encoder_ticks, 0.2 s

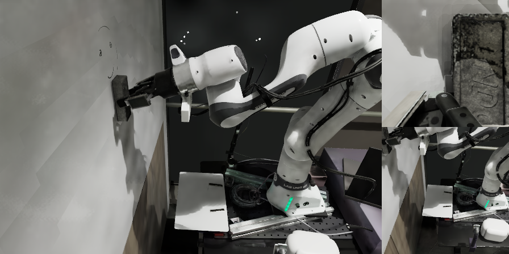R joints -25 -32 30 -148 -19 189 33, 575 89 547, 93 -3 -37, 4 100 1, 50. Camera 362 741 893, 3 -83 -56, -100 -3 0
1759,1688,2384,363,1833,4194,2427,50

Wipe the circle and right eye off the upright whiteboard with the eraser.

1876,1671,2222,338,1811,4172,2365,29
